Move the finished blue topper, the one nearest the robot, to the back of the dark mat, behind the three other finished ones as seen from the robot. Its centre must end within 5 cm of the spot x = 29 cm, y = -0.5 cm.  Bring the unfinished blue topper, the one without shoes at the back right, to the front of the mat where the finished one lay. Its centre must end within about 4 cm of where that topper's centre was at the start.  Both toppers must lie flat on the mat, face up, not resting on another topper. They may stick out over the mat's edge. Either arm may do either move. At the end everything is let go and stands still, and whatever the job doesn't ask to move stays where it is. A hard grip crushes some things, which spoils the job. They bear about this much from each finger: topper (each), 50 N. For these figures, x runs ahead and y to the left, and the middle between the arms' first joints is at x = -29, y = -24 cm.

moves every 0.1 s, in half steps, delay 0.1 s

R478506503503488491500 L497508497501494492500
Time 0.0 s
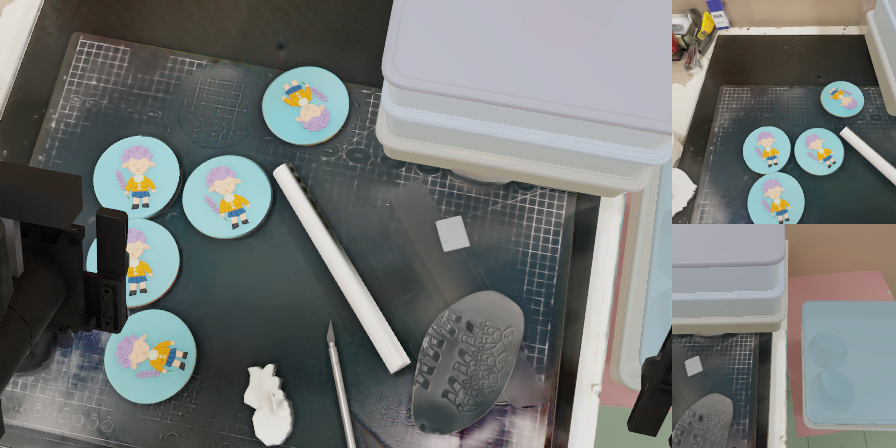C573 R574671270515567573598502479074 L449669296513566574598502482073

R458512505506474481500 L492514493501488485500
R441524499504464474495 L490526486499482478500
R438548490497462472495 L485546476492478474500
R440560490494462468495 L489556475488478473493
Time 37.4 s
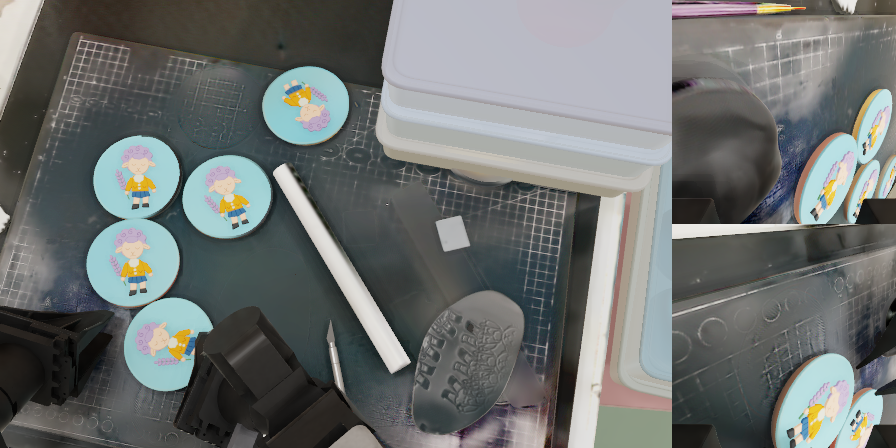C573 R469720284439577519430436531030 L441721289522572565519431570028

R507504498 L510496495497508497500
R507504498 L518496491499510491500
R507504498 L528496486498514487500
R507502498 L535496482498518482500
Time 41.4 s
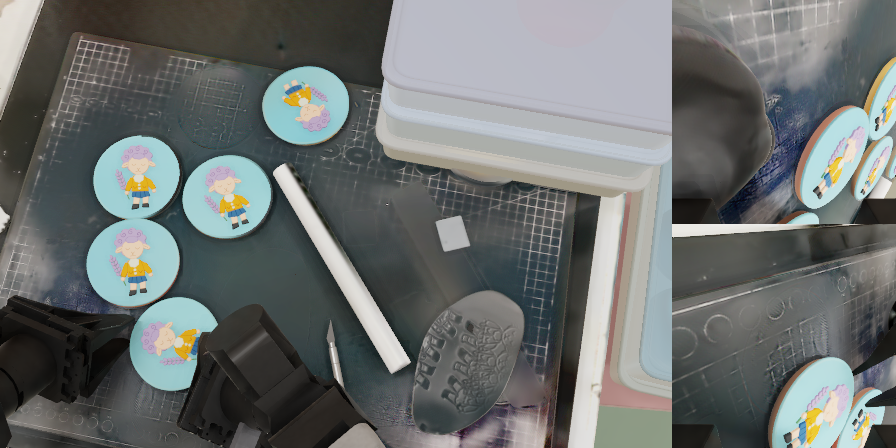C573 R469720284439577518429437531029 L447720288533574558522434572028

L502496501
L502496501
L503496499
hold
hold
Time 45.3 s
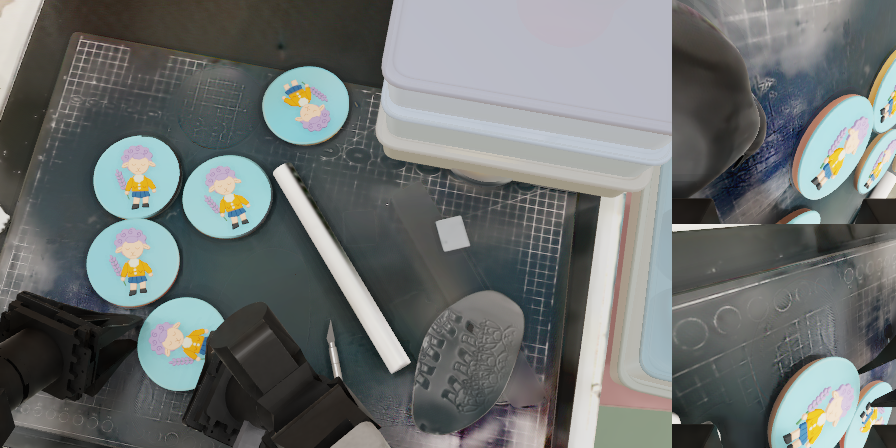C573 R472720284442579519428440534029 L450719287536578551524439576028

R480462502504494506500 L516478501498512493500
R475458506506492508500 L509484505499508496500
R471454511508492509500 L501490509
R467452523509492511500 L494496517505500504500
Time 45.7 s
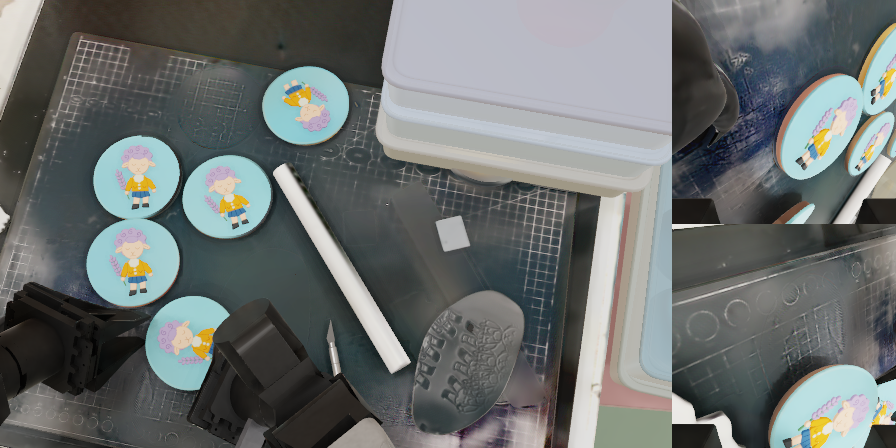C573 R474720284445582517427443537029 L453715288543576549524439575028

R460452531511492512500 L485502525508496507500
R452452541510490514500 L476508534509490510500
R450454542512488515500 L472510539509488510500
R448456542511488516500 L470514540509484511500
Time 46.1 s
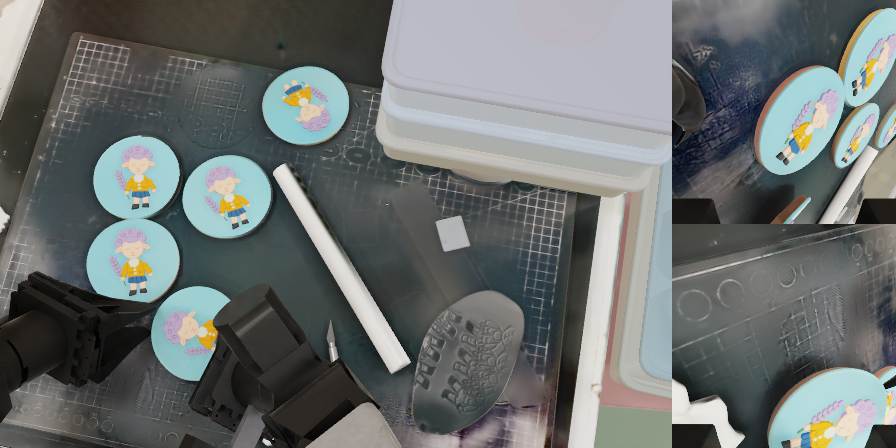C573 R475720288446583518427444539030 L454713291544573552524434571028

R446458541511486516500 L467514542508482513500
R446460535512486515500 L468516538504482514500
R446462528512484515500 L468520533501482515500
R449470521510482514500 L467524529499484515500
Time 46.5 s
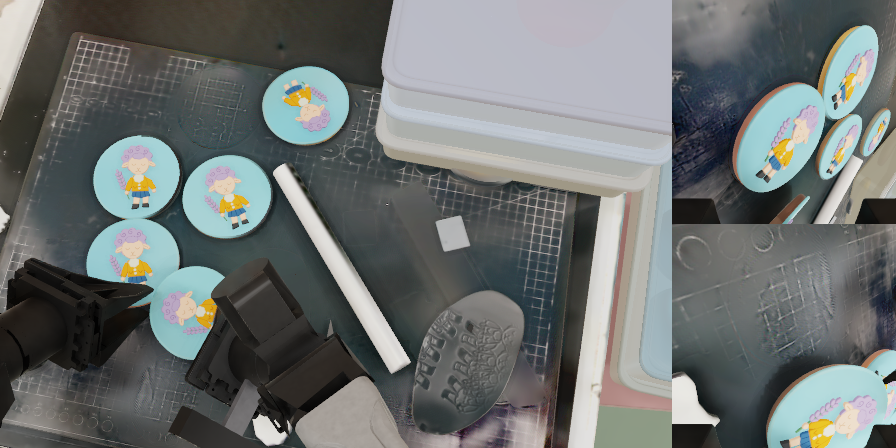C573 R474720293446582519428444540030 L453713295542571557522432569028

R448476516510482514500 L469524523499486515500
R450478511510482514500 L463524521498486518500
R451484507508482513500 L459522520497484520500
R452484505508482513500 L452520524496482524500
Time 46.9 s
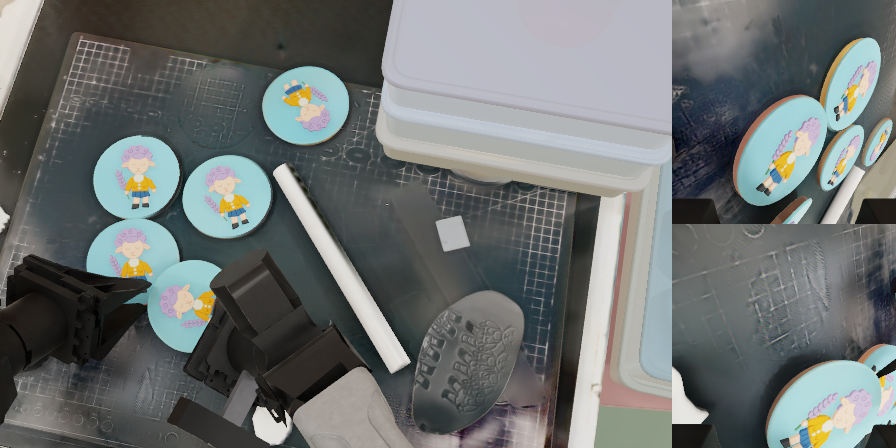C573 R474720295446582519428443540030 L452715296539572557522433570028

R453484503508482513500 L445518526494480530500
R453484501508482513500 L438516528494478532500
R456484500506482513500 L429514529495476534500
R460474499506484513500 L432504528498480531500
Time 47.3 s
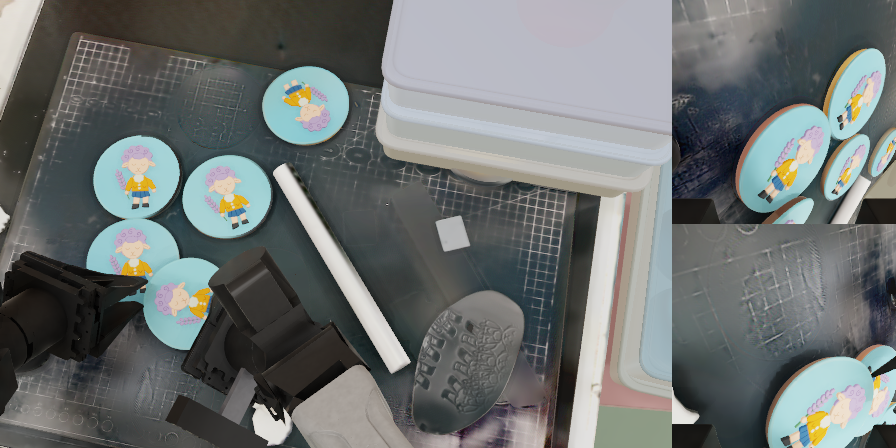C573 R472720296445581519428442538030 L450715297534576555524437574028

R466462499507484511500 L435494525499482527500
R479444499506488508500 L433474524502482526500
R487424500506490506500 L430458525504484525500
R510410495508492507500 L429460512520480522500
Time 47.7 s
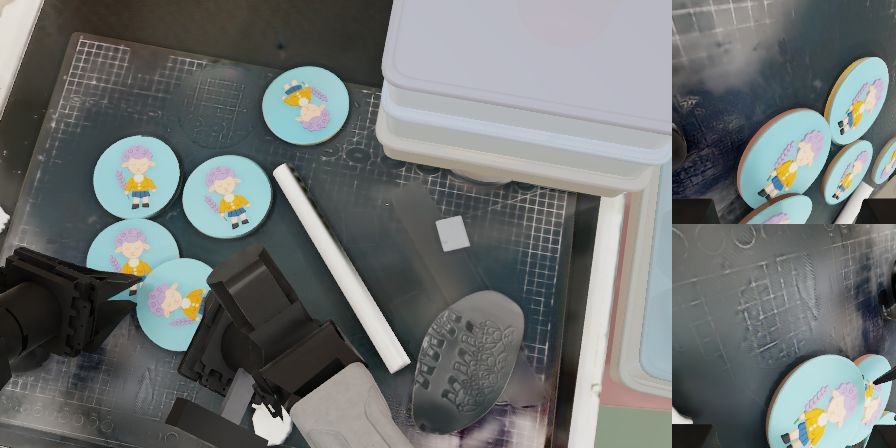C573 R471719294443581515427443537030 L450712297532580550524442578028

R530394491513494511500 L427470497533474520500
R541386491515494511500 L429490478533470515500
R562398491516506510500 L437514456523468508500
R571424490513516506500 L440518452522466503500
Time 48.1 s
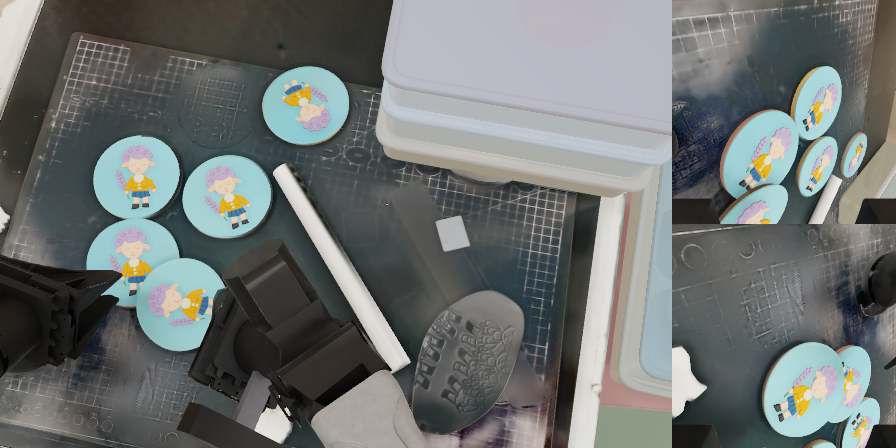C573 R477707293441579517429439535030 L446706295529568567521427565028

R568448487509518505500 L442512459520468503500
R573452495511526504500 L448512466523468501500
R584450501513532504500 L451514471525466500500
R582452502511532504500 L453520470522466499500
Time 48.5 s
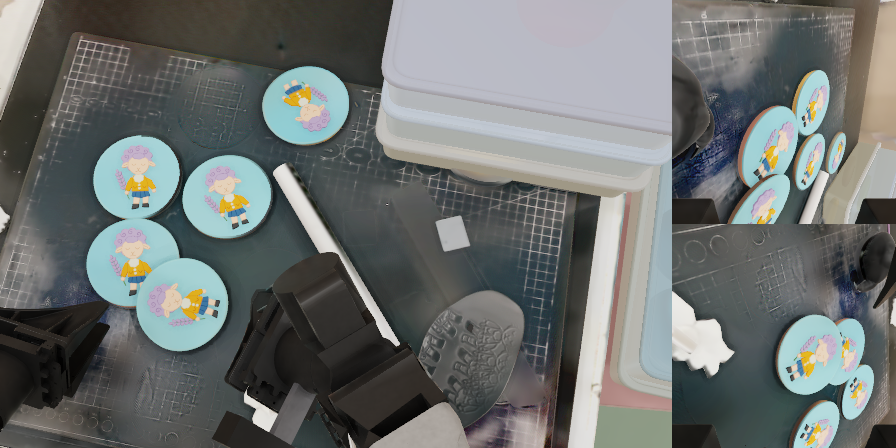C573 R488703291442577526434437541030 L444706288526555580513416553028

R585452503511534504500 L460532482510470501500
R587454504511536504500 L465542497501474504500
R582458500509534503500 L467544504496474507500
R586456501509534503500 L461542502493474508500
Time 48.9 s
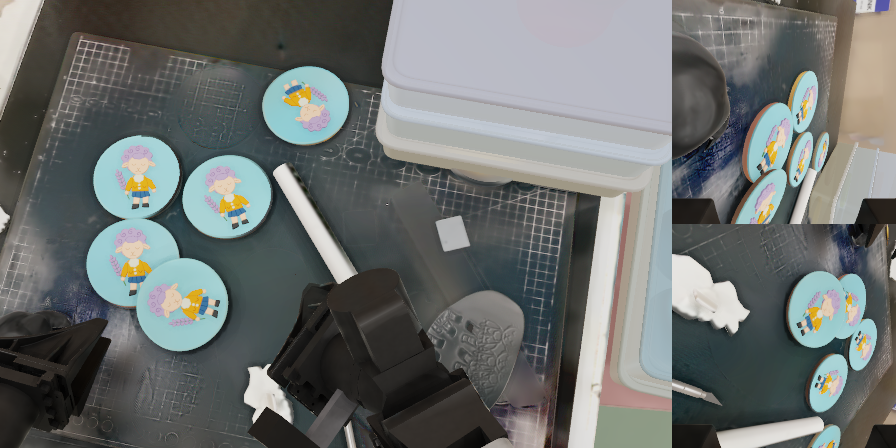C573 R501699292447576538442435550030 L445708286525548584508412548028

R584458501511534504500 L459534503492474510500
R582460500511532504500 L454526506496474511500
R558466498509524503500 L454524506496476511500
R549470498508520503500 L454524506496476511500
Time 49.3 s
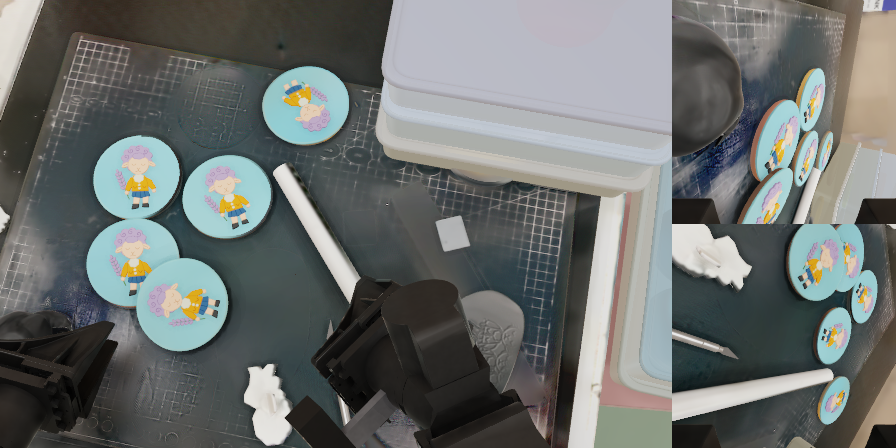C573 R512696293453574548451433556030 L445709286526548584507413548028

R544472496508518503500 L454526504496476513500
R546472496509518503500 L458522505496478511500
R541470497510516501500 L463516504497480509500
R535472495508514501500 L468510506497484508500
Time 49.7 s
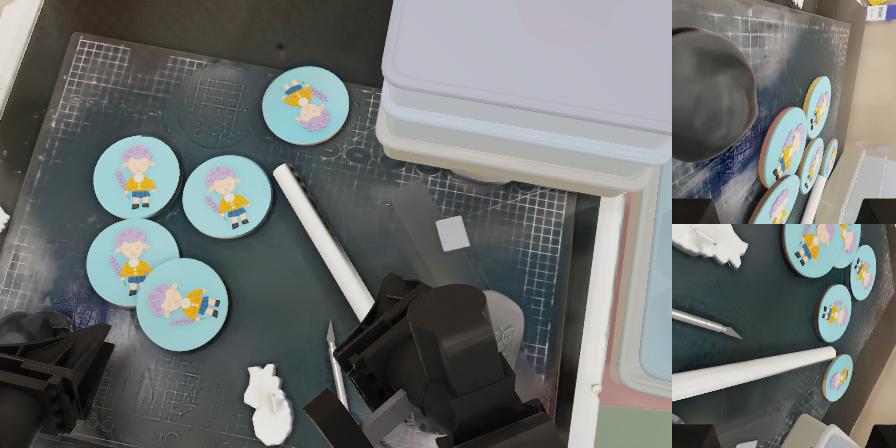C573 R517694293455573552456432559030 L443711285520550584507414550028

R531474496508512501500 L480506504498490506500
R530476493508510503500 L489502503501494504500
R530478493508510503500 L495500503
R527476494508510501500
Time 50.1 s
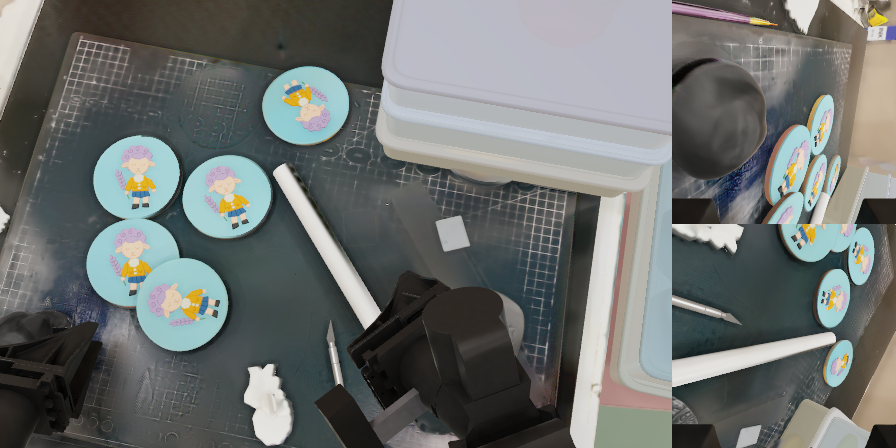C573 R520693293458573554459431560030 L440712286514551585506414551028

R521476494508508501500
R516478495508506501500
R515480494506506500500
R513482494506504500500
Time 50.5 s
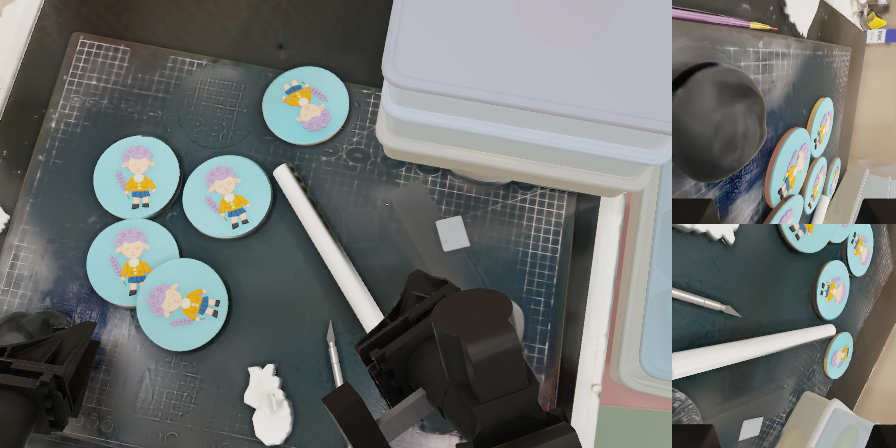C573 R522693293459572555460431561030 L440712286514551585506414551028

R511480493506504502500
R511480493506504502500
R508482496506502502500
R505492497
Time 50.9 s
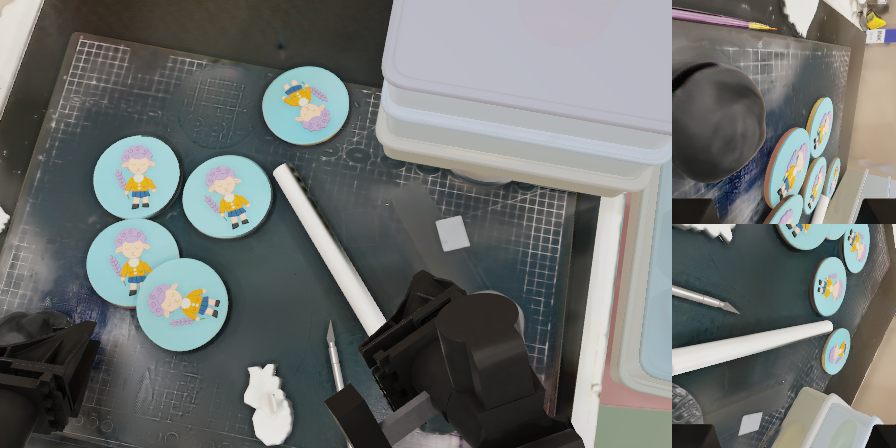C573 R523690293459571557461430560030 L440712286514551585506414551028

hold
hold
hold
hold
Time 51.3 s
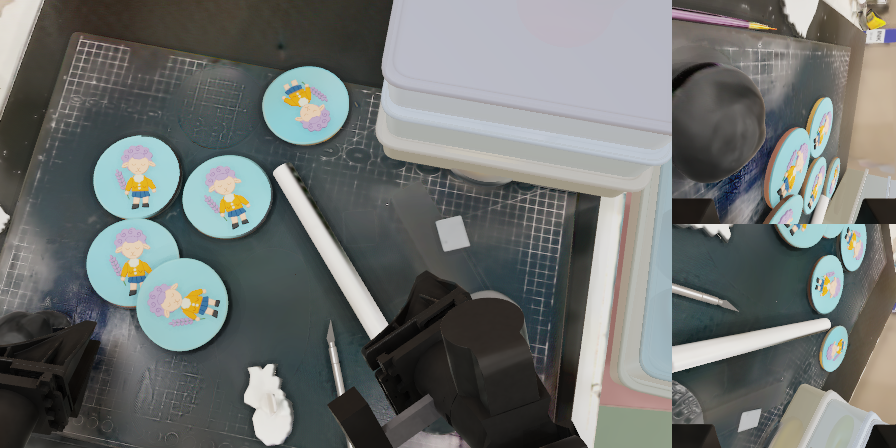C573 R523691293459571558462429559030 L440712286514551585506414551028

hold
L510504495500504500500
L517508493500508500500
L522514491498510499500
L527516490498512499500
L527520494498510499500
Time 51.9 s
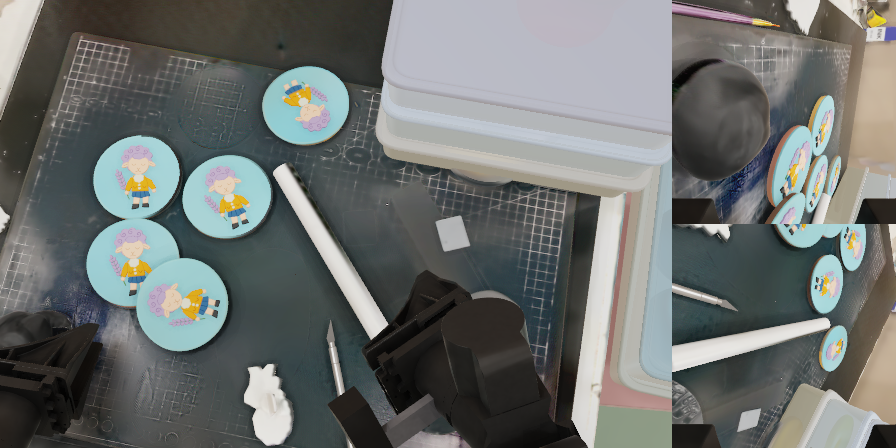C573 R523691293459571558462429559030 L441713285516551585507414550028

L523524499498508499500
L518526502
L516526503
L510518501
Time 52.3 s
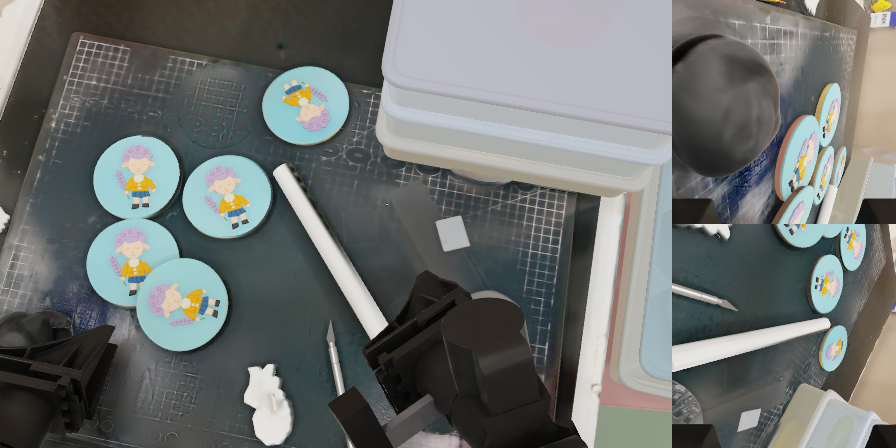C573 R523691293459571558462429559030 L444717286519550584509414549028

L507514504
L508512509
L509512510
L509512510
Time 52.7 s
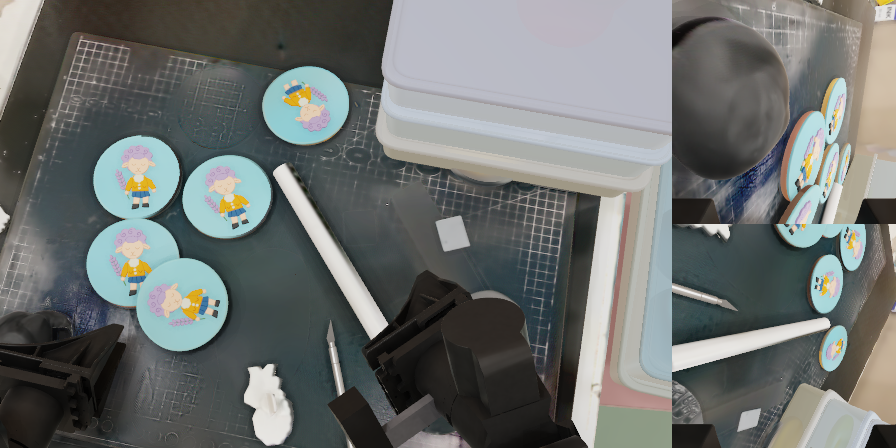C573 R523691293459571558462429559030 L446718286520551584510414550028

L507508511
L505506510
L501504511
L501500509
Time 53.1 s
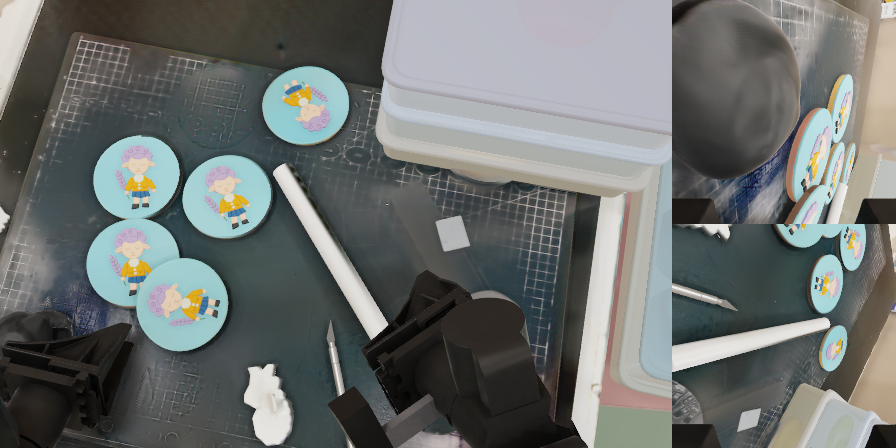C573 R523691293459571558462429559030 L447720287520551583509414551028

L499500508
L501498509
L499498508
L499498508
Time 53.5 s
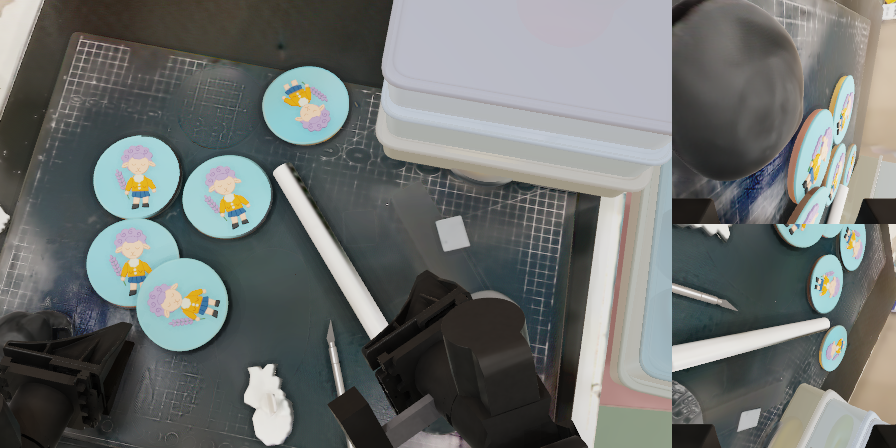C573 R523691293459571558462429559030 L447720287519552583509414551028

L499496508
L500496506
L500496506
L498496506
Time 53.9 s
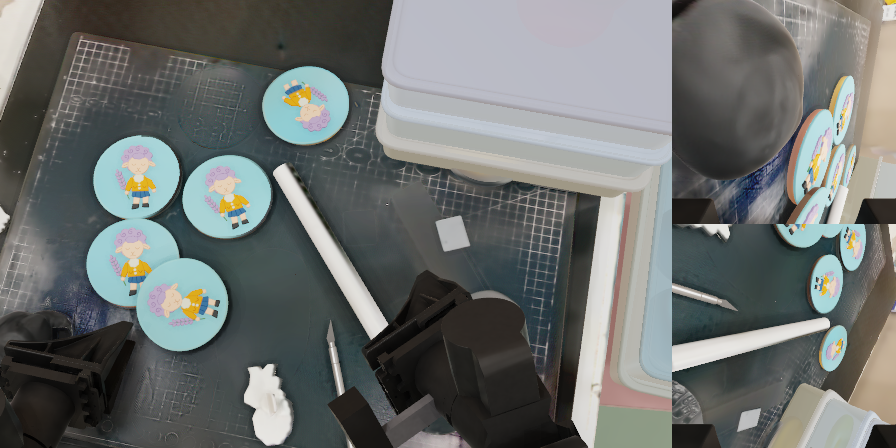C573 R523691293459571558462429559030 L447720287519552584509414551028

L499496504
hold
hold
hold
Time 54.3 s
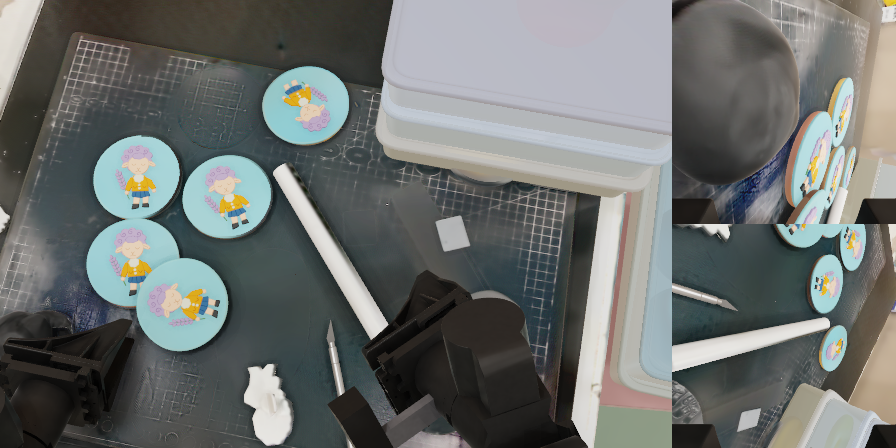C573 R523691293459571558462429559030 L447720288519552583509415551028

hold
L504498508504500501500
L506498513
L509500516504500499500
L509500518
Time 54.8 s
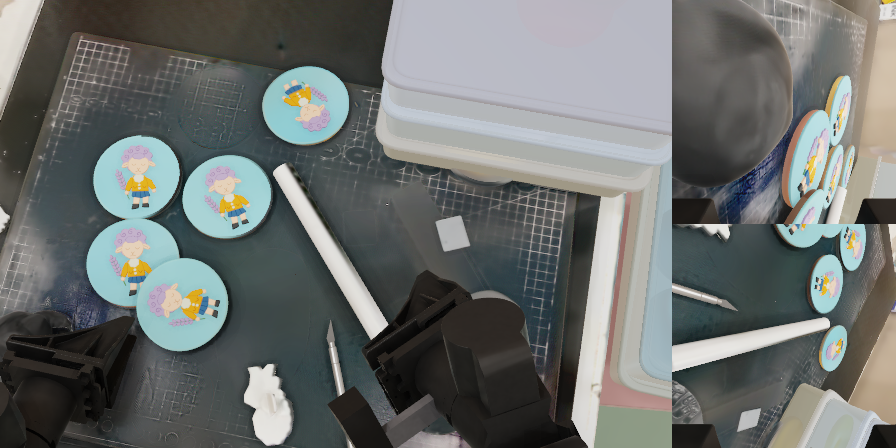C573 R523691293459571558462429559030 L448720289519550584510414549028

L511500518503498497500
L511500518505498497500
L509500516
L508502513503496499500
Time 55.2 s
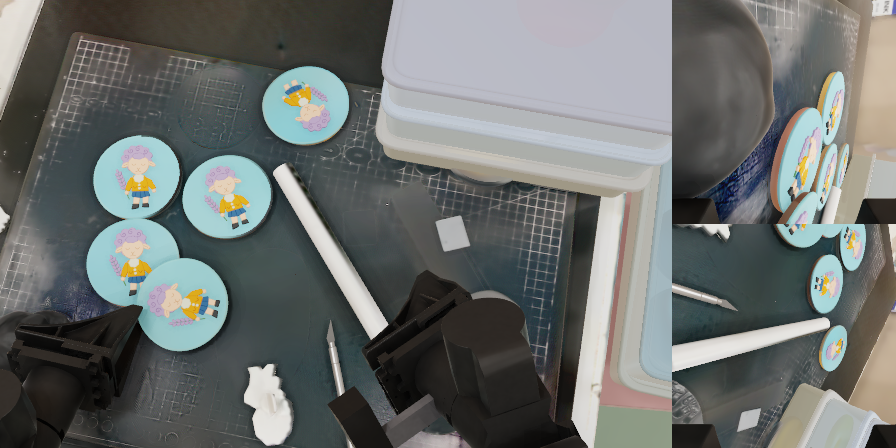C573 R523691293459571558462429559030 L450720292520549585510413548028

L506498513
L506498513
L504496512503498499489
L503492511503498499489
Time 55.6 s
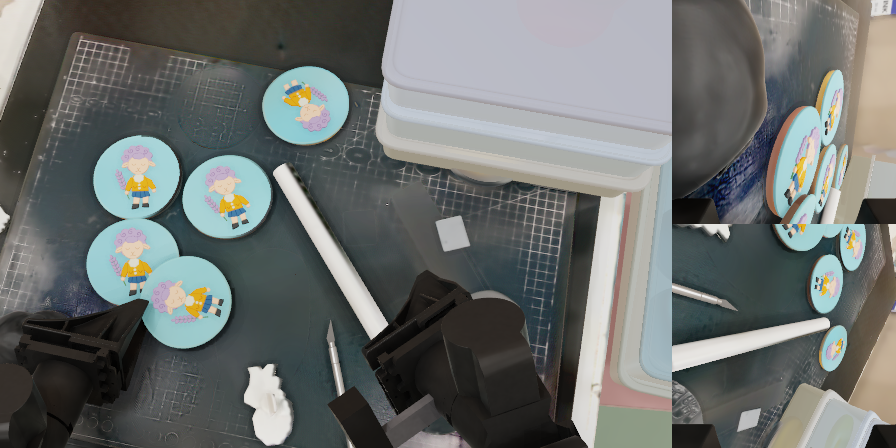C573 R523691293459571558462429559030 L451719294519548586509412547021

L503490509503498499487
L504486508501500498494
L502476507501500498491
L501462509
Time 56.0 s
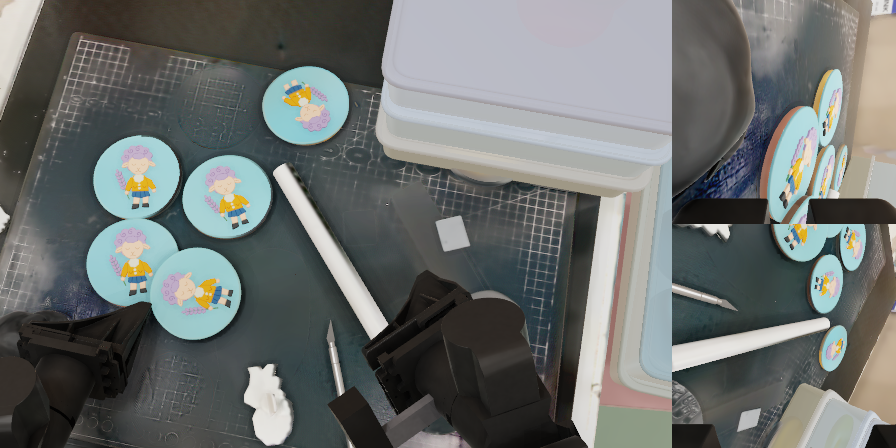C573 R523691293459571558462429559030 L451719294519550585509413549000

L501438511514498496500
L501422511523498495500
L500406506523498495500
L501398503516500495500
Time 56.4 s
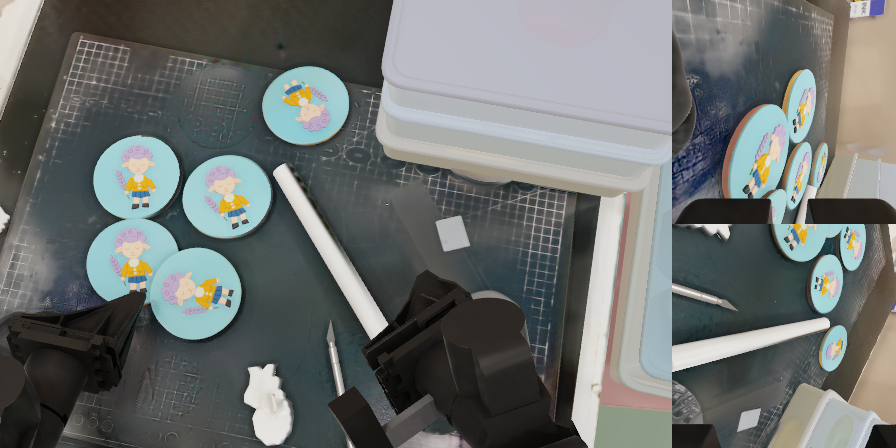C573 R523691293459571558462429559030 L451709296519543588508410542000

L501422504514500496500
L501446509514500496500
L501484503
hold
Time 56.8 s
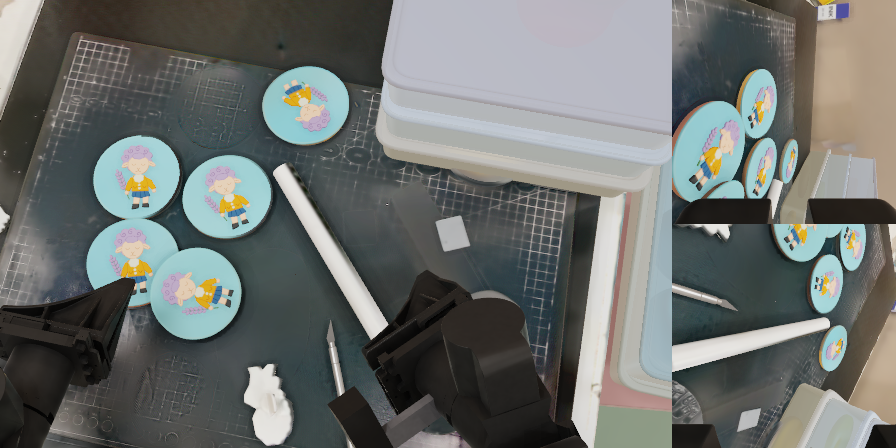C573 R523691293459571558462429559030 L451700297519538591507407537000

hold
hold
hold
hold
